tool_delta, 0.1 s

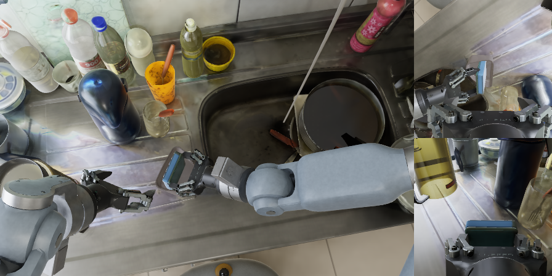R -88 883 219, -73 62 29, 37 0 93, 74. L -152 718 152, 28 87 40, -91 12 39, 103. Camera 1112, 0 95 33, 100 0 0

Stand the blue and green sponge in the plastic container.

R500501500501500500529 L500500500500500500501
